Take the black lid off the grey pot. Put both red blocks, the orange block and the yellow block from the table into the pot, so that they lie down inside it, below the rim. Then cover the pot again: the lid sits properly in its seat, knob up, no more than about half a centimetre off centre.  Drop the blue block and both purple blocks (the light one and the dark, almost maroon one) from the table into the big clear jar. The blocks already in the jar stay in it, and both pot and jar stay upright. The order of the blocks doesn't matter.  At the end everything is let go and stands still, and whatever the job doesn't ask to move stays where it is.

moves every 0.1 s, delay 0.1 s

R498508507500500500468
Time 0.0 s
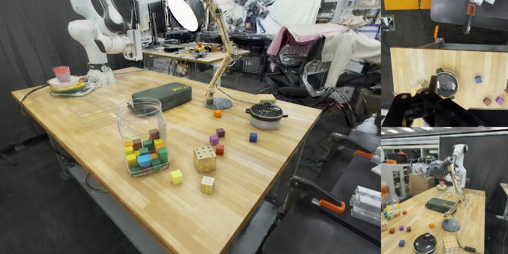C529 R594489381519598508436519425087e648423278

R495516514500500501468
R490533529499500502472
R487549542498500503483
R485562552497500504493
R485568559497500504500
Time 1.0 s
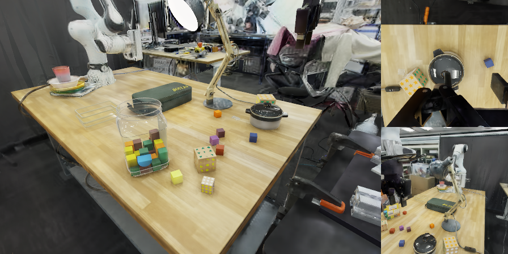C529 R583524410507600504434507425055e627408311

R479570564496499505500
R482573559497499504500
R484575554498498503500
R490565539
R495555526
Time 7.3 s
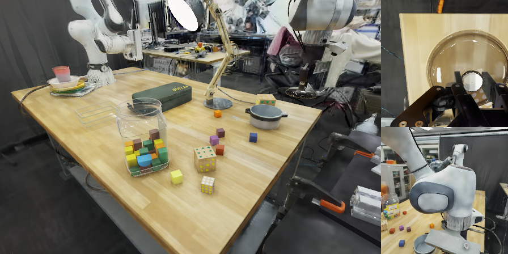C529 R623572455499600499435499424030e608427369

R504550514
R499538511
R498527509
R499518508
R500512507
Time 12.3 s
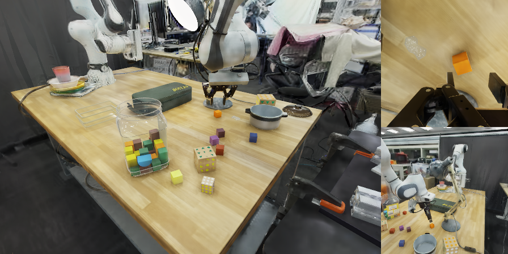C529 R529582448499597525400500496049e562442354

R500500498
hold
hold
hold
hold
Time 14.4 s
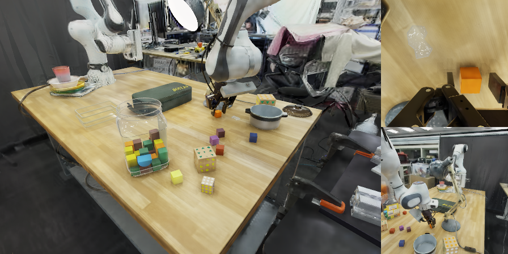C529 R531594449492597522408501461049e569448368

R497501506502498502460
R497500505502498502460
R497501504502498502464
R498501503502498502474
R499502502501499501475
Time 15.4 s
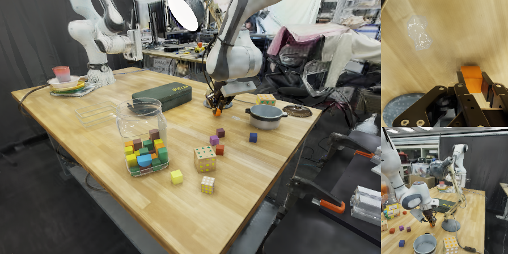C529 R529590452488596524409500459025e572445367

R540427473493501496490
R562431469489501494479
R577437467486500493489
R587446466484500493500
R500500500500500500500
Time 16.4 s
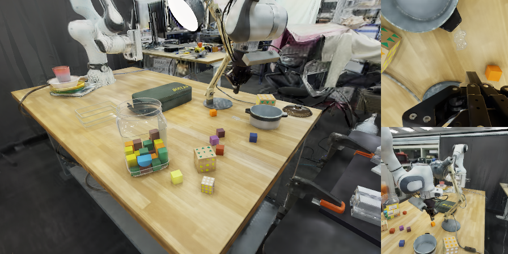C529 R548569448494599515410501457000e583428359

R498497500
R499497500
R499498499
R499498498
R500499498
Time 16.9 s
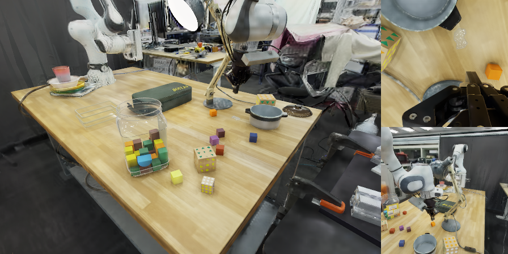C529 R547569449494599515409501458000e583428359

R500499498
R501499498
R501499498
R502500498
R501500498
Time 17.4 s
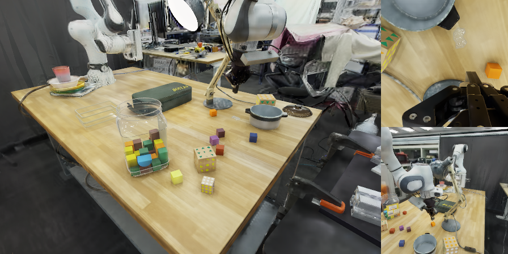C529 R547568449494599516409501459000e582428359

R501500498
R501500498
R492502498500501500540
R483503498501501501540
R463509498503504502540
R446515501506507502538
R441527507507508503528
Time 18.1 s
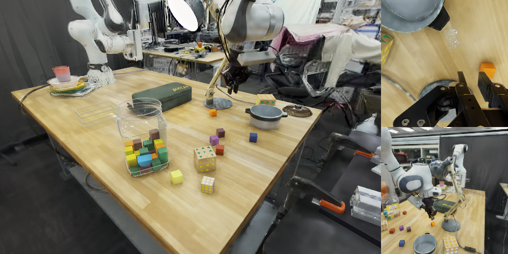C529 R540569446493598517408500462032e579430358

R443538512508508502519
R462542517506505501509
R480542522505503500500
R492530522504502500500
R496518519503501501500
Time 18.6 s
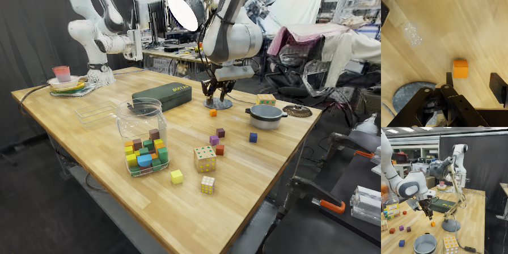C529 R527581447493597522405501468052e569438359

R496508514
R496503511
R496502509
R496503507
R497504505
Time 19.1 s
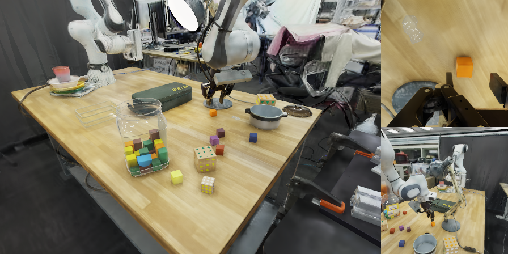C529 R526582450493597524405501469052e568441361

R497504503
R498504501
R498502500
hold
hold
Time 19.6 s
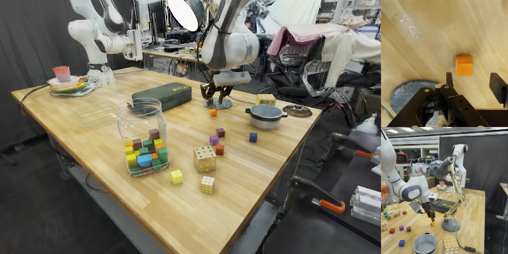C529 R525583451492597524405500469052e568443362

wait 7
R501506502
R501513505500501500500
R501521507
R499527509
R497528510
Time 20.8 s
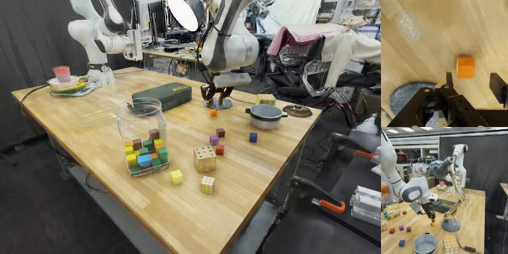C529 R526586451493597524405500469052e567445363

R496527510
R495523509
R495520508
R496514507
R496509505
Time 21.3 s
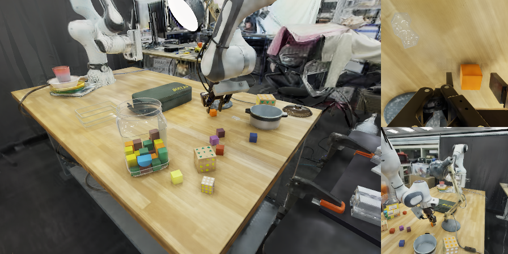C529 R526593453493597524405501469052e566450367

R497506504500501500460
R497504503500501500460
R497503502500501500460
R498503501500501500462
R499503501500501500473
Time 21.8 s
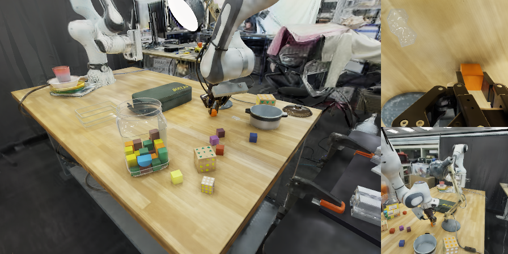C529 R525594454493597524405501469025e566452367

R500503500500501500475
R502493495500501500475
R504483491499501500474
R518467490498500499490
R531452490496500498490
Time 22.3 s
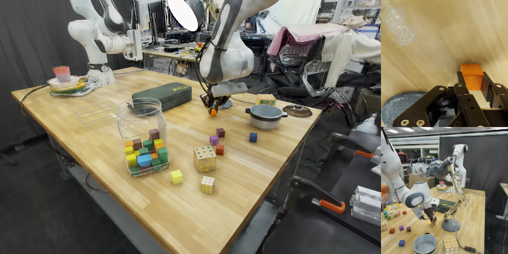C529 R525593455492597525405500469025e567449367

R554441492493500497490
R572435494489500497490
R583434486487499496490
R589435479486499496490
R585437462486498496490
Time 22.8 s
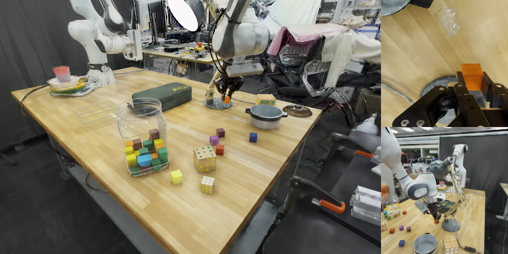C529 R546575457496599515404500472025e578436364

R578440448487498496490
R566456442489497497490
R556472441491497497490
R540505452493498498490
R528532465494498498490
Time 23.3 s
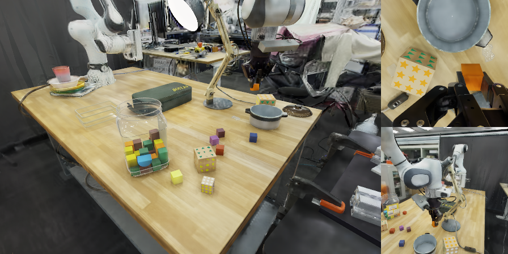C529 R569563445499600502404500471025e590424359

R517550478496498498490
R508560490
R504558497
R502552500
R501539503
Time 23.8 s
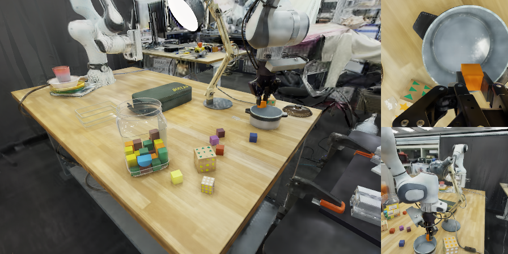C529 R573582438501600498405501470025e589429364

R501529504
R501515504
R500506504
R500499504
R500496503
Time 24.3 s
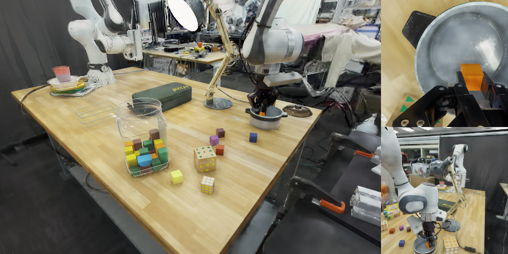C529 R574591438502600498405501470025e586435369

R500496503
R500496502
R501496501
R501496500
R500496499
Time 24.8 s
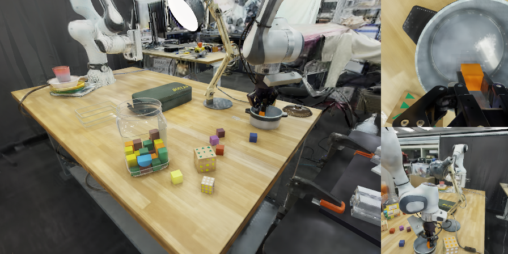C529 R574590439501600499405501470025e586435370

R499497498
R499497498
R500497497
R501498497
R501499497
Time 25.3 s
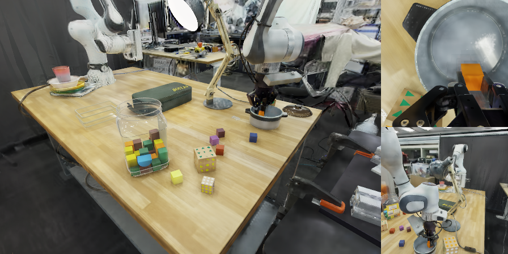C529 R573590440501600499405500470025e587435370

R502499497
R501500497
R501500498
hold
hold
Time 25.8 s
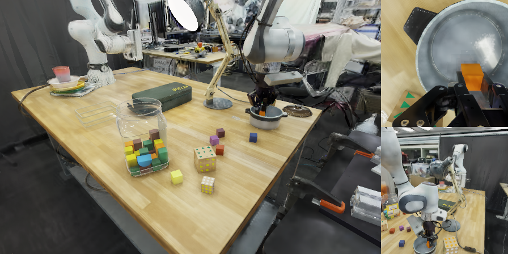C529 R574590439501600499405500470025e587434369

hold
hold
R500500501501500500514
R500500501501500500509
R500500501501500500509
hold
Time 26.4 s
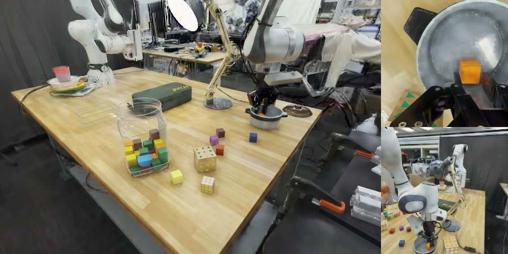C529 R574589439501600499405500470033e587434369

R500493498
R501486496
R501473496
R501461496
R501448497
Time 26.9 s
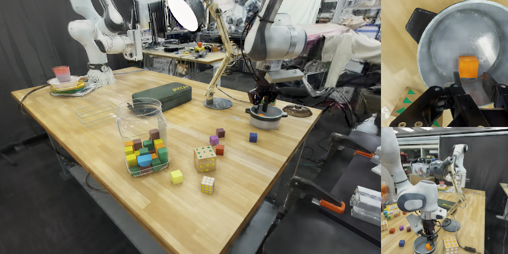C529 R573585439499600501405500470033e589431366

R501439497
R489446488498501498518
R477457479498502498518
R458477465498504498514
R443493455498505497500
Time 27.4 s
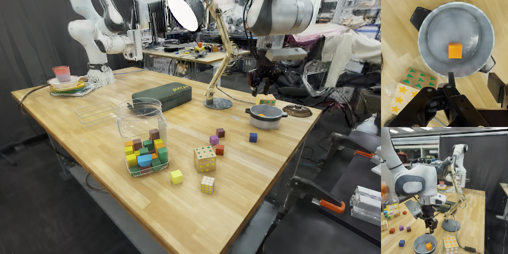C529 R567567437498600501405498470052e591422356

R435506450498506497500
R432512449498506497500
R432517452499506497500
R433520457500506497500
R442527465501506497500
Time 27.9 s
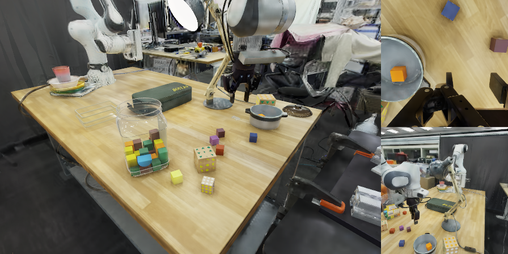C529 R540569416498600498403497475052e584421348

R449533473502505497500
R467538488502504497500
R480540500502504497500
R491532508501503498500
R495522511501503498500
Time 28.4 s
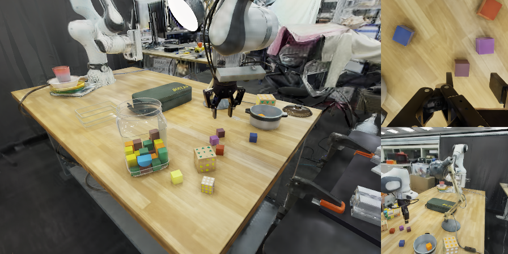C529 R528579406499600499403499477052e576425347

R495513511500503499500
R494508509
R494506508
R494506507
R495507505
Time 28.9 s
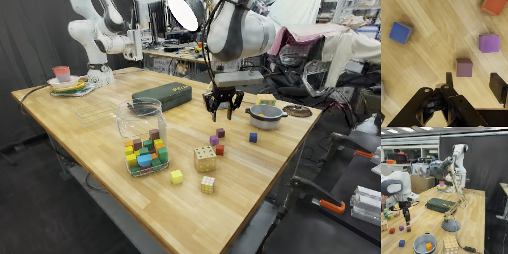C529 R528580408500600500402499478052e574428349

R497506503
R499504501
hold
hold
R501498498
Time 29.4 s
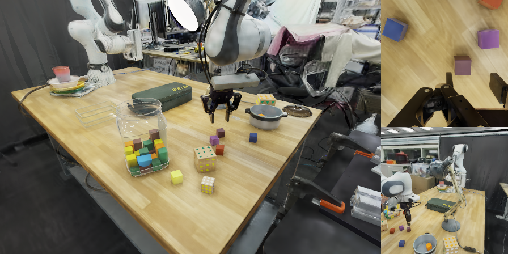C529 R526583409500600500402500480052e572429350

R501497498
R501498498
R501498499
R501498499
R501497499
R501497499
R501497499
R502505500
R503513501
R503522501
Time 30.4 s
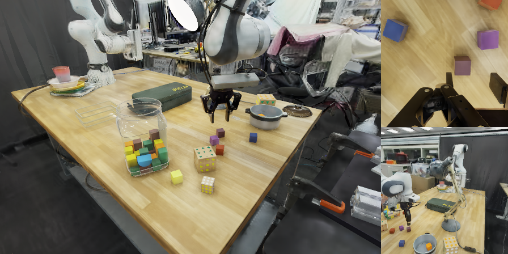C529 R526582409500600499402500480052e572430351

R503530502501500500500
R502533503
R499533505
R497529506
R496526507
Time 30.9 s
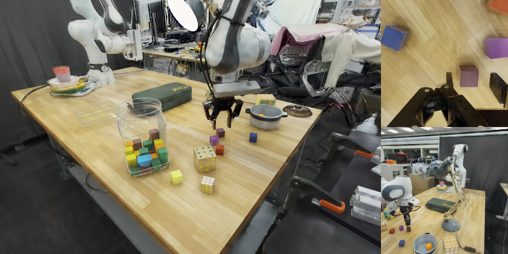C529 R528590407501600498402501480052e570433353

R496519507
R496514507
R496510507502500501460
R496508507502499501460
R497508506502499501460
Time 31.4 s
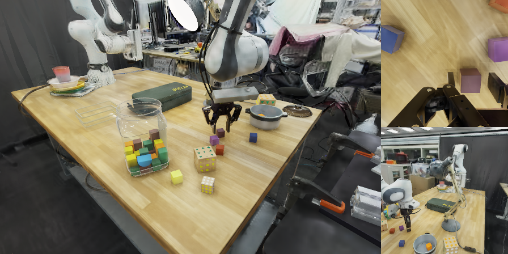C529 R528593408501600498402501481037e569436355

R498508505502499501462
R499507503501499501473
R500507502501499500475
R502496499501499500475
R503485498500500500475
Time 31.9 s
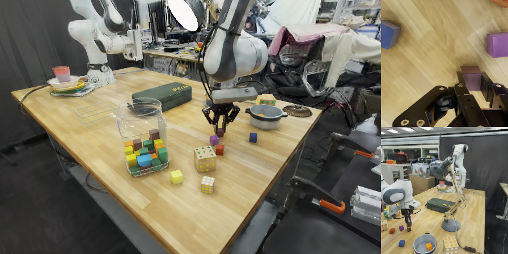C529 R527593409500600499402500481025e569435355

R503461498
R502437498
R497417487500492499490
R493406472499485498490
R486410449499477498490
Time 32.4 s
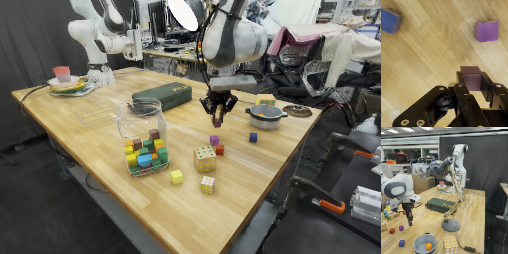C529 R523578411498600500403499475025e574429349

R482418433499471498490
R478430424499464497490
R475438421499460497490
R467442429500457497490
R462443438501455497490
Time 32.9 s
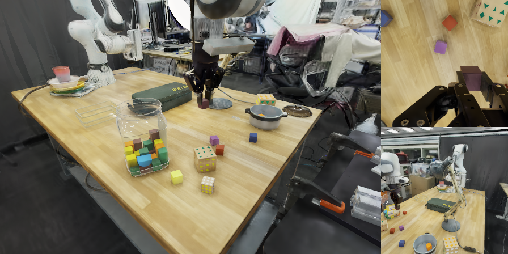C529 R507553387498600499423498436025e584416335

R453442454501454497490
R445442468501454497490
R436445484501456497490
R430449494502458497490
R429467502502464497490
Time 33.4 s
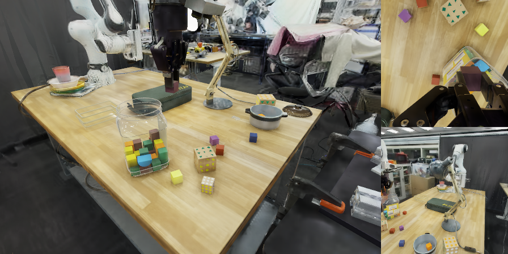C529 R484532372497600498470497405025e584416331

R430485505502470496490
R447520506502477495490
R463546507502481495490
R481566507502488495490
R491573507502493496490
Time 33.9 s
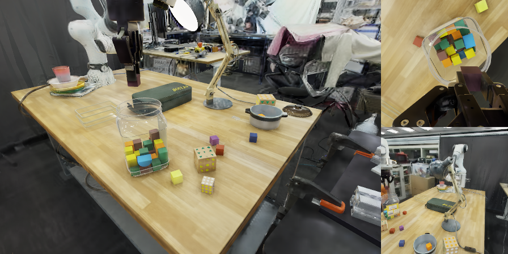C529 R465537371499600497499497400025e571424335

R496562506503496498490
R498549505503498499490
R499525505503498499490
R500508504503498499490
R500497504503498499490
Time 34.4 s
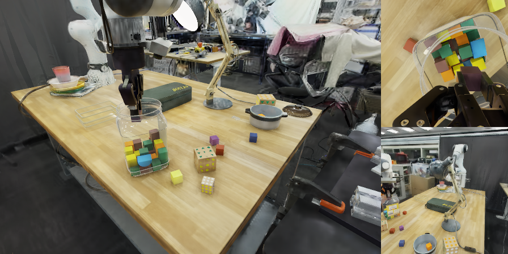C529 R464557372501600497501497400025e562433339

R500493504504499500490
R501493504503499499490
R503495503503499499490
R503495502
R504496501
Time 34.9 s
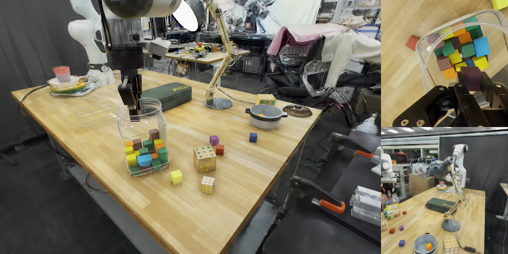C529 R463556373500600498503498400025e562433339

R504496500
R503496499
R504497498
R504499498
R505500498
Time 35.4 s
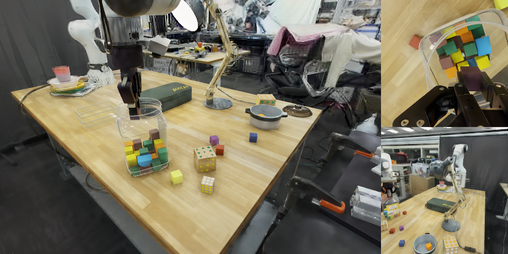C529 R463555373500600500503500400025e562433338

R505501498
R504501499
R502500499
hold
hold
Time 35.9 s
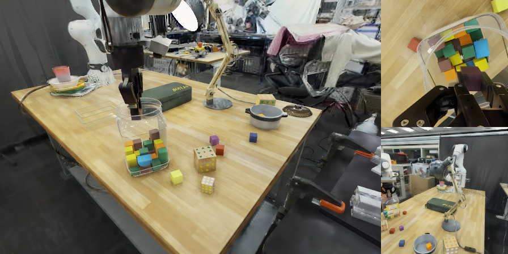C529 R464555373501600499502499400025e563432338

hold
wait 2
R500501501500500500517
R500501501500500500517
R500501501500500500517
R500500501500500500516
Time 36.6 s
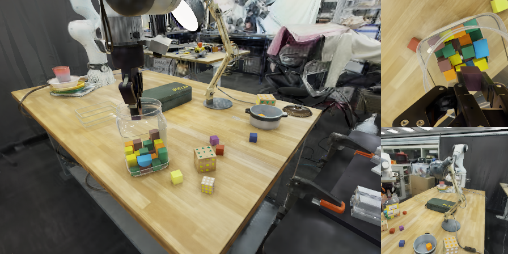C529 R464555372501600499502499400035e563432338

R502493500500500500506
R504486500
R503472499
R503460499
R505453500500498500500
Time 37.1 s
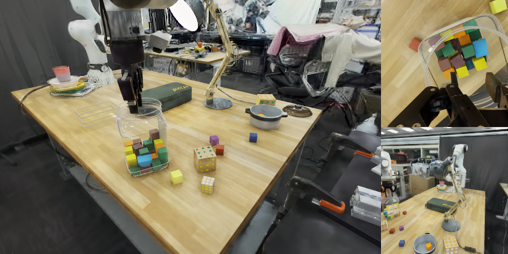C529 R465550373501600499502499400041e565430337

R507450501500497500500
R525465505500489500510
R544480508500481501510
R567500512499470500507
R582512513499463501500
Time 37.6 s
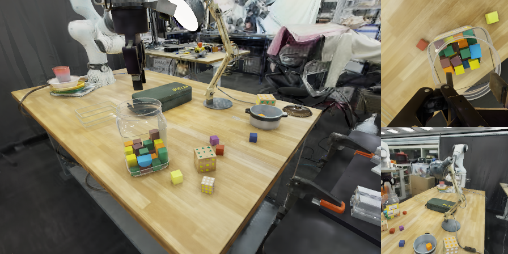C529 R474538375503600500516500401052e574422335

R587520512499455502500
R588524509499451503500
R583531506499449504500
R578537505499448504500
R566550504499449505500
